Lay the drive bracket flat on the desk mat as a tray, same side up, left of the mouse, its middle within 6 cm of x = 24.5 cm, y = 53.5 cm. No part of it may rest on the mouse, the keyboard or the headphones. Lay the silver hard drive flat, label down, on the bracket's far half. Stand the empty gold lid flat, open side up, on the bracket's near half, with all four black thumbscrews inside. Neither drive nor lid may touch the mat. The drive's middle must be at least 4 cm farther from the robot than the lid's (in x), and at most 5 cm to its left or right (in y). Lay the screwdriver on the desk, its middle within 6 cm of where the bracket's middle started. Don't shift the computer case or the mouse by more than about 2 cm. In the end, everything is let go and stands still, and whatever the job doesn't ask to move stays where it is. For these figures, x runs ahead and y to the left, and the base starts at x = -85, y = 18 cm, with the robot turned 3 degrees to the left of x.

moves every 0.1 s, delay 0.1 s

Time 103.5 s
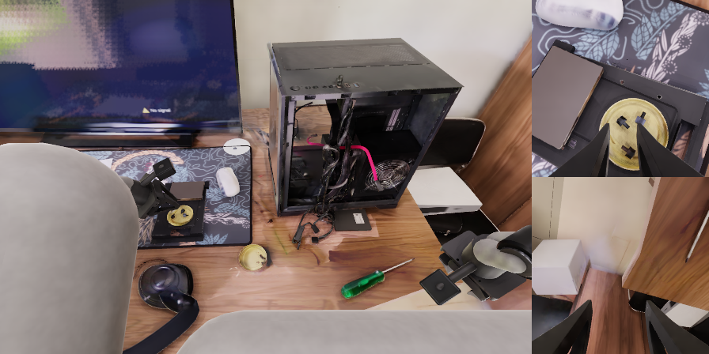C546 R596629304520598508460501592042e616516245 L442640363556576533548502412022e414554271

L536501492501496496505
L533503495501495497505
L533507492501494497500
L525506492500496497500
L525506493500496497500
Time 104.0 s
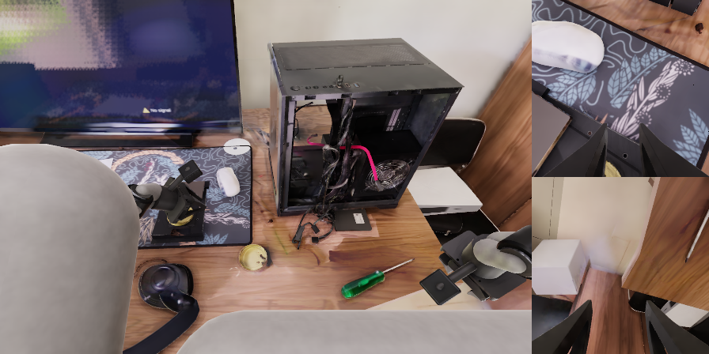C546 R596629304520598508460501592042e616516245 L461640360558571541555503417026e414555270

L529505496501495497500
L542506492501495495500
L529507492500497496500
L527506493500497497500
L531505496501495497500
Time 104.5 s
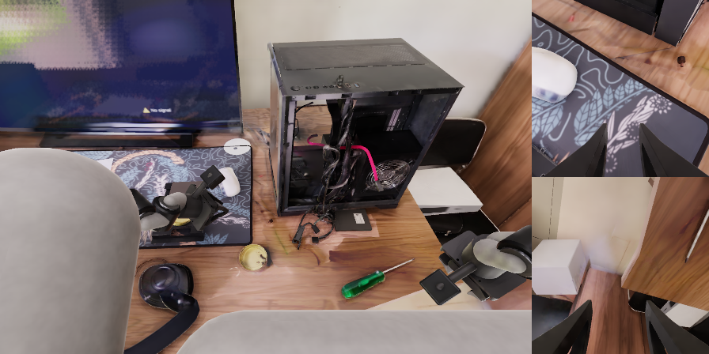C546 R596629304520598508460501592042e616516245 L473641360557567548562504422026e416560270

L540506493501495495500
L531506492500497496500
L527506493499497497500
L528504495500496497500
L531505493500496496500e510523498
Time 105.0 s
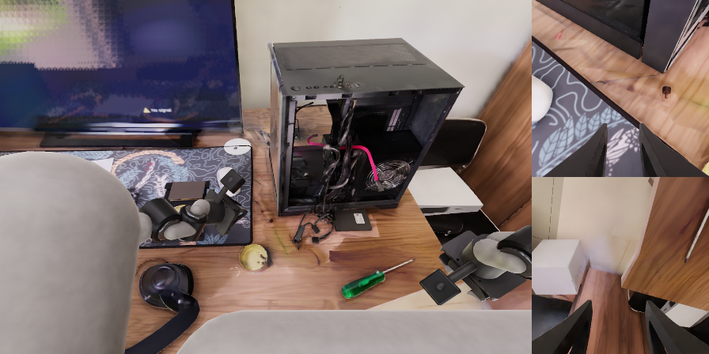C546 R595629304520598508460501592042e616516245 L488642359556562555568504427026e419567271

L529505492500497497500e509522496
L518506495500498498500
L513501499501498499500
L511500500
L512501498500499499500
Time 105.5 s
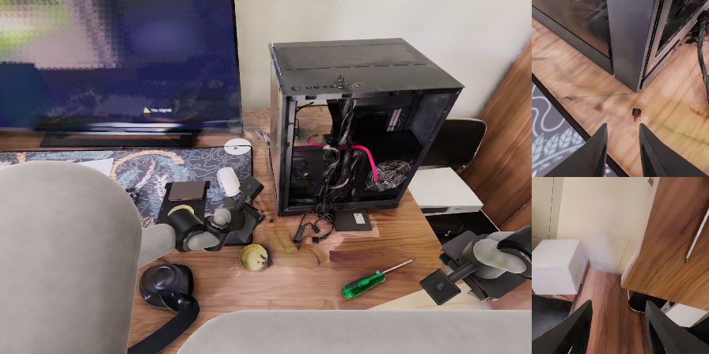C546 R596629304520598508460501592042e616516245 L497644357556560557571501429026e422573271

L510502497500499499500
L509503497500499499500
L508503497500499499500
L508503497
L507503497500499499500e504511495
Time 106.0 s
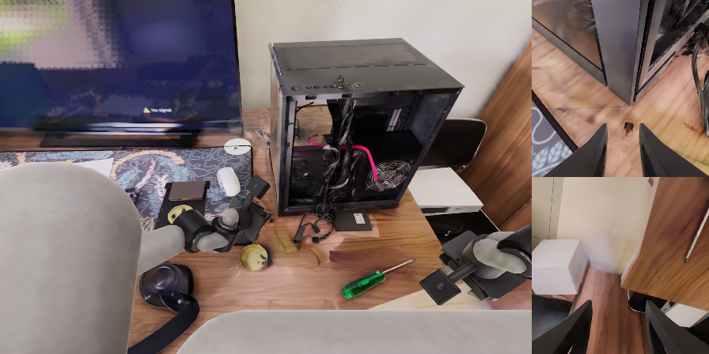C546 R596629304520598508460501592042e616516245 L501643357556558559572501431026e424576271

L505503497e503509495
L502504497
hold
hold
hold
hold
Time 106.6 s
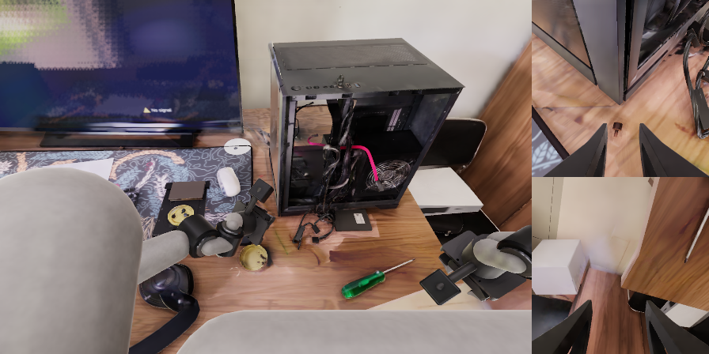C546 R596629304520598508460501592042e616516245 L503645355556558559573500431026e425578270

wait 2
L501502501500504500500
L502504502500508500500
L501507504500512500500
L503504508501515500500
L503504509501517500500
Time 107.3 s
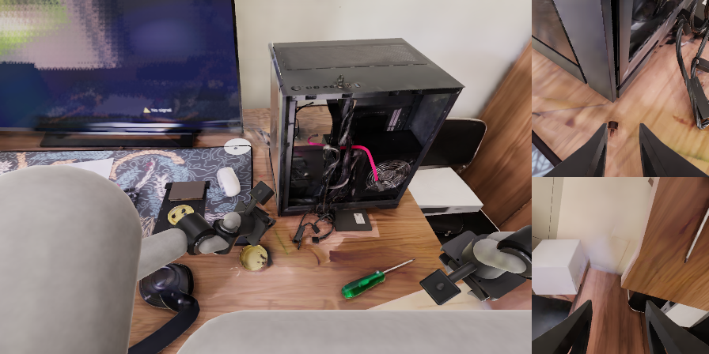C546 R596629304520598508460501592042e616516245 L504648355563559550563499422026e426578271

L504504508501517499500
L503505507501514499500
L504505506501511499500
L504504504501510499500
L503501503501506499500
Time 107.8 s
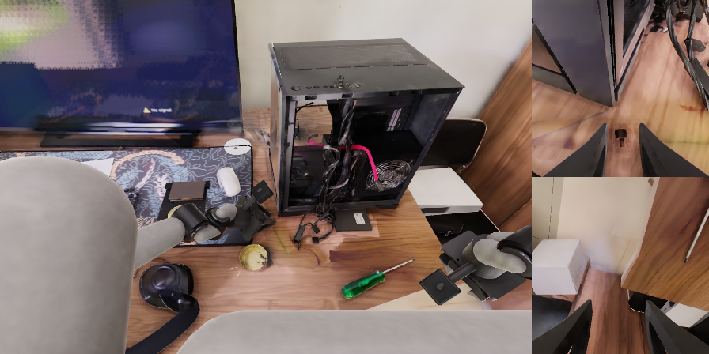C546 R596629304520598508460501592042e616516245 L506653358574559532540499408026e429579276

L501501502
L502503501
L501504500
L501502500
L501503499
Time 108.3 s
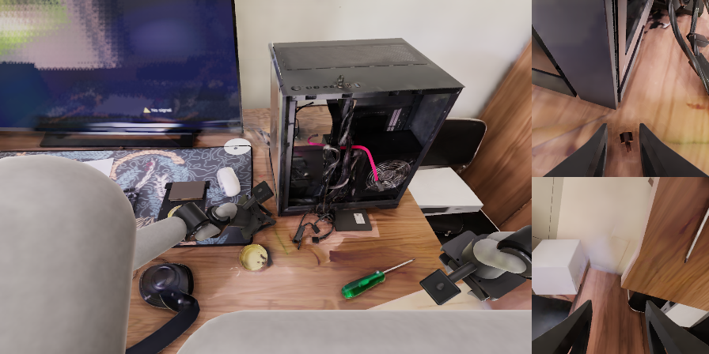C546 R596629304520598508460501592042e616516245 L506654359575558531538500408026e431580277

L500502499500501499493
L500502498499501500493
L500502498499500500495
L500502497
L500502498
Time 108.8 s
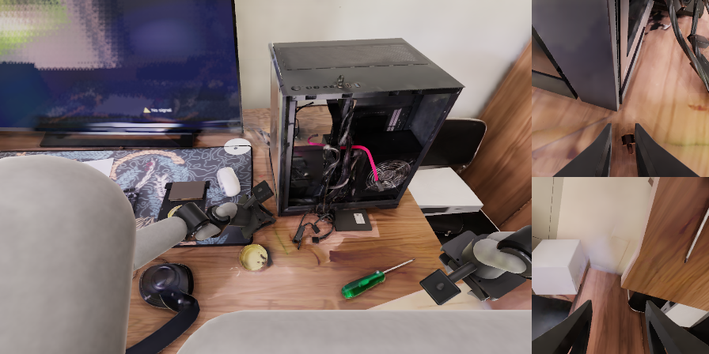C546 R596629304520598508460501592042e616516245 L506654360575558531538500408018e431580278

L500501498
L500501498500500500488
L500501499500500500488
hold
hold
hold
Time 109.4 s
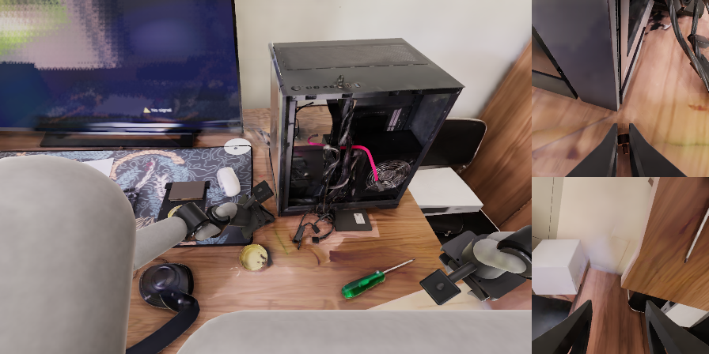C546 R596629304520598508460501592042e616516245 L506654360575558531538501408009e429578277

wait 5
L497488498
L495476498
L481463499500500501500
L467458501500500503500
L458472503500500505500
L460486502499501505500
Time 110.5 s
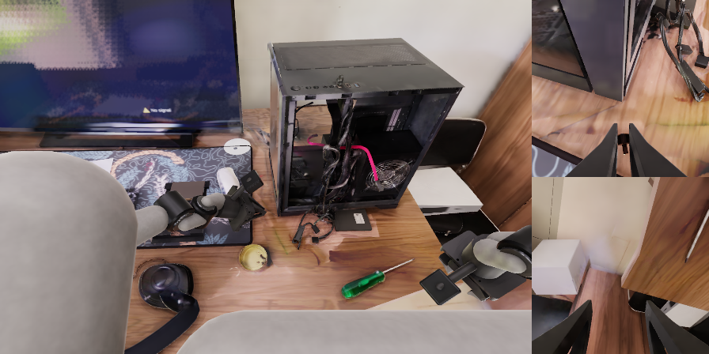C546 R596629304520598508460501592042e616516245 L495642359573561531538501408009e423570275

L465493500498501504500
L479493501
L476490505501500502500
L472489504500501502500
L462490504500500504500
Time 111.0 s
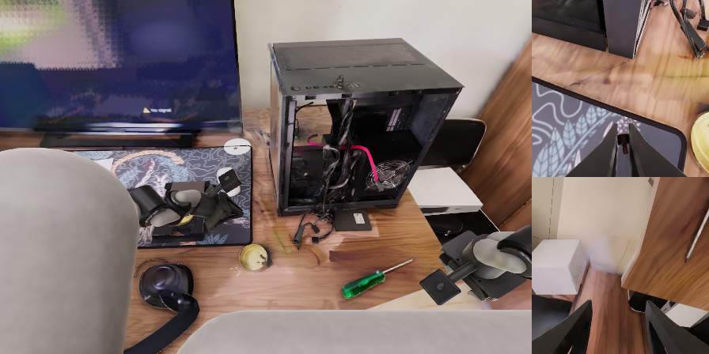C546 R596629304520598508460501592042e616516245 L481643356570566526537498407009e418563273

L474491506501499503500
L478491504500500502500
L472491503499501502500
L465489505500501503500
L475490506
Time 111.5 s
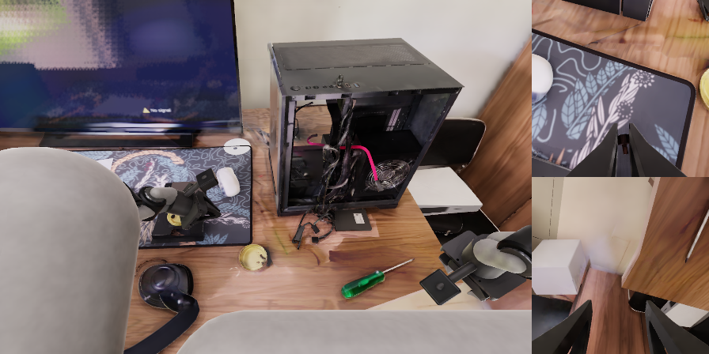C546 R596629304520598508460501592042e616516245 L465643357565572525538498407009e415559271

L478490504501500502500
L472491503500501503500
L467491505500501504500
L475491505
L484495504501501502500
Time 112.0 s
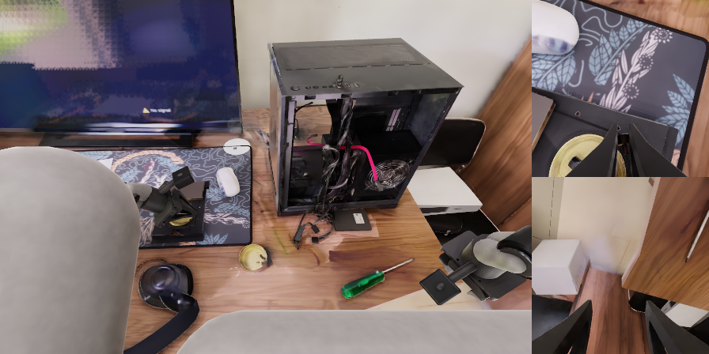C546 R596629304520598508460501592042e616516245 L451642357561575524539498408009e414556270

L487500503
L486502504501501501500e500507499
L490502503500501501500
L496503501
L499500501
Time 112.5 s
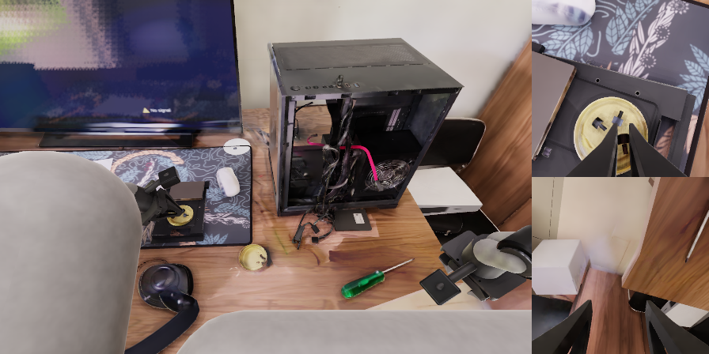C546 R596629304520598508460501592042e616516245 L443644358558577524539499408009e414557270

L502499502
L504499504
L504502504
L504502503
L504501503
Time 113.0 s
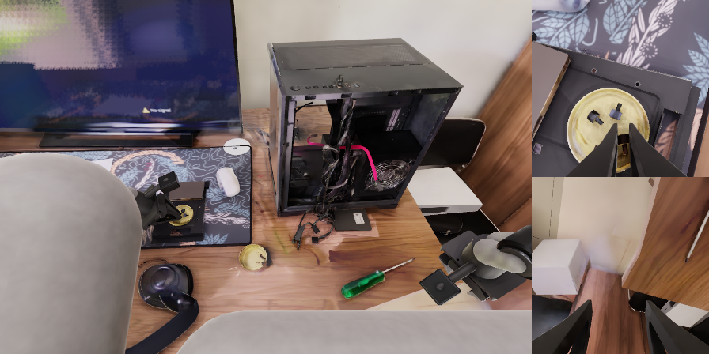C546 R596629304520598508460501592042e616516245 L442648357558578524539499408009e414559270

L504498504
L504496504
L504494503501501500508
L503494503501501500508
L503494503501501500506
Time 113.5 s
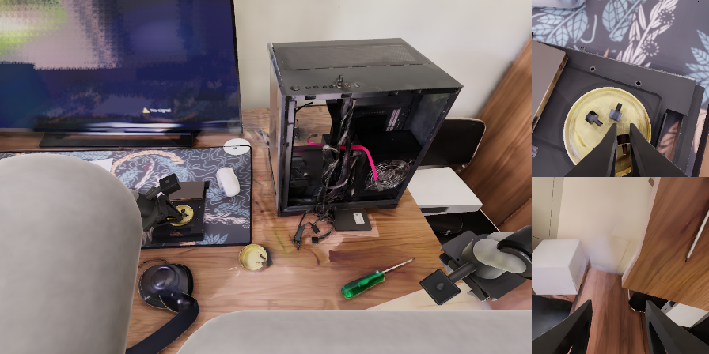C546 R596629304520598508460501592042e616516245 L443649357558578524539499408015e415560270

L503495503
L503496502
L502496502
L502497502
L501498501
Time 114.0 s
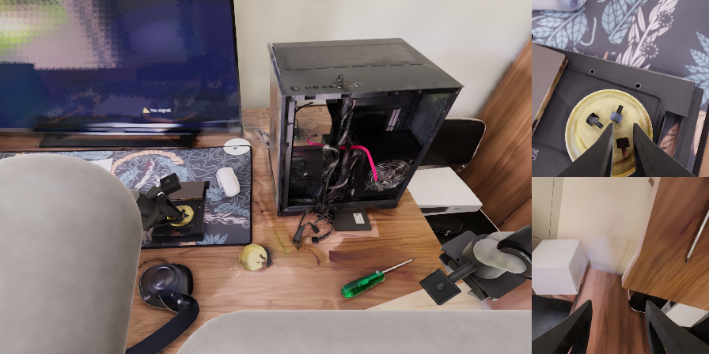C546 R596629304520598508460501592042e616516245 L443649357559578524538499408016e415560270

hold
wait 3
L500489500
L500479500
L495465495
L490460486
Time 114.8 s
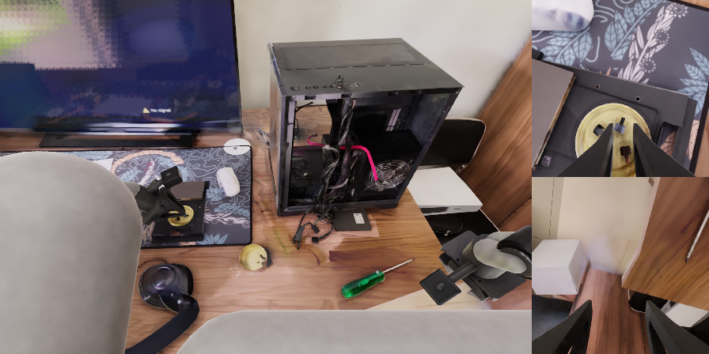C546 R596629304520598508460501592042e616516245 L445642358560576524537500407016e414556269

L486470475500499501540
L482481471500498501540
L484488468500498501530
L486489467500499500511
L486487467
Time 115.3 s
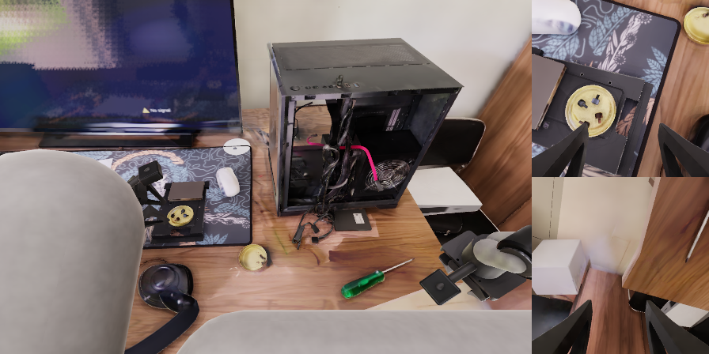C546 R596629304520598508460501592042e616516245 L440628344560577524536501407059e409537261

L484488467
L486488469
L488488473
L489489478
L492490483
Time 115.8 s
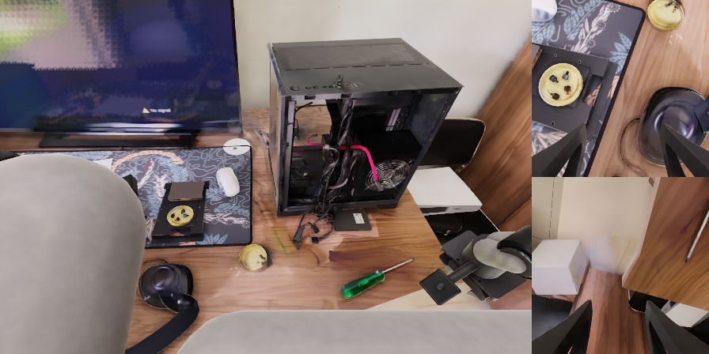C546 R596629304520598508460501592042e616516245 L434623329560577523536499407060e410524254

L494492489
L495494491
L496495492
L496495493
L496495495
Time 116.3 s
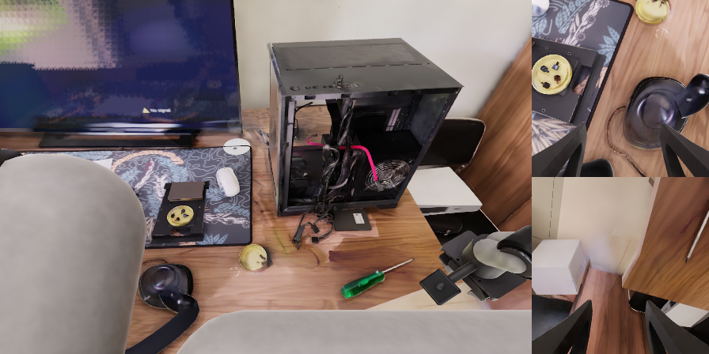C546 R596629304520598508460501592042e616516245 L432621324559577523536499407060e411519252

L497495495
L497495495
L497495495
L497496497
L499498499
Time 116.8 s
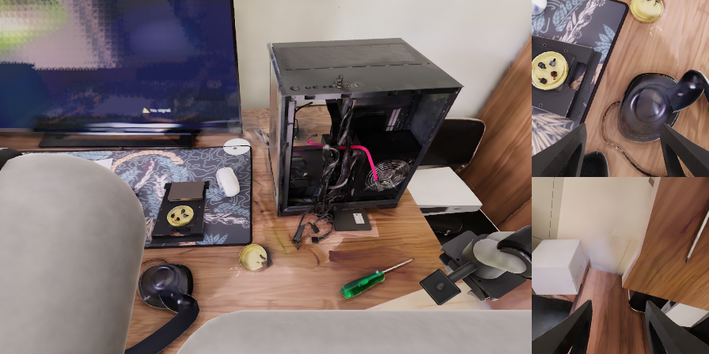C546 R596629304520598508460501592042e616516245 L431619321559577523536499407060e411516251

hold
hold
hold
hold
hold
hold
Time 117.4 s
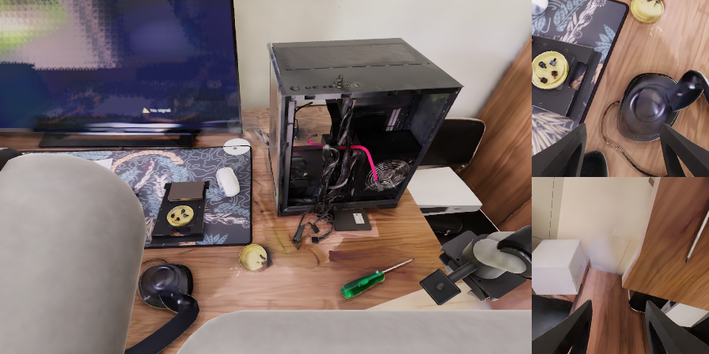C546 R596629304520598508460501592042e616516245 L431619321559577524537500407060e412516251

hold
hold
hold
hold
hold
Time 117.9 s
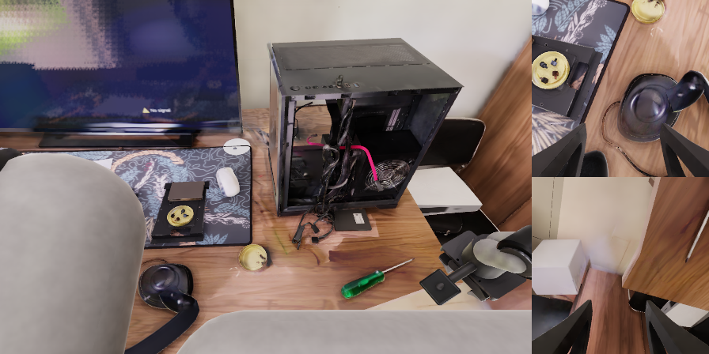C546 R596629304520598508460501592042e616516245 L431619321559577524537500407060e412516251

hold
hold
hold
hold
hold
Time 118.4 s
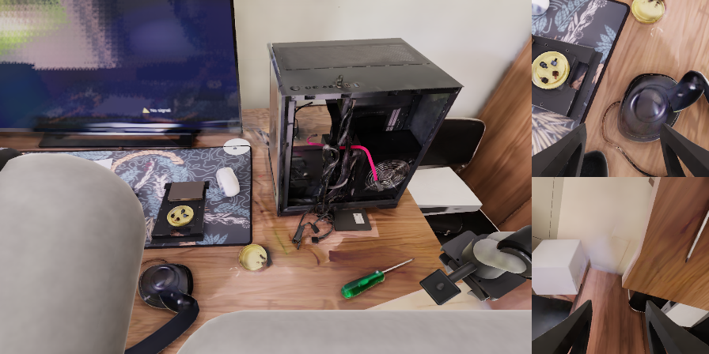C546 R596629304520598508460501592042e616516245 L431619321559577524537500407060e412516251

hold
hold
hold
hold
hold
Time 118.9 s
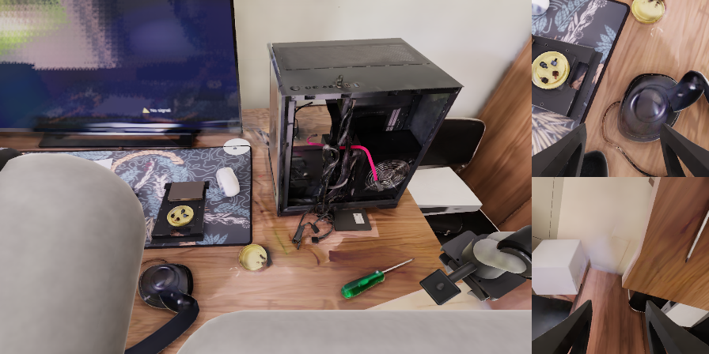C546 R596629304520598508460501592042e616516245 L431619321559577524537500407060e412516251

done
